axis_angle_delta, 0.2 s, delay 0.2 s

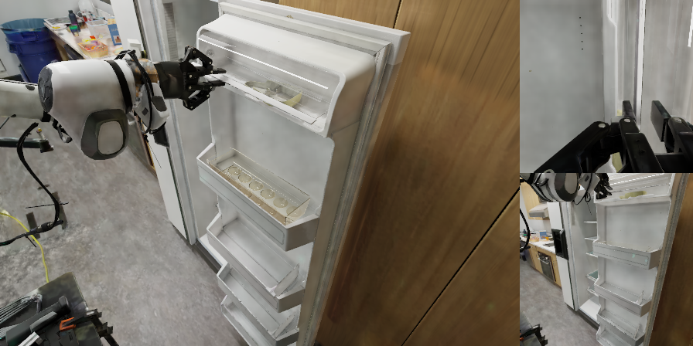R 678 38 696, 97 6 -23, 23 0 97, 22. Camera 314 -539 974, 49 58 -64, 76 -65 0

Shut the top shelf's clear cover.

position: -1.1 -0.5 -1.5; rotation: -0.40 -0.91 -0.13 1.2; gripper: 2.2
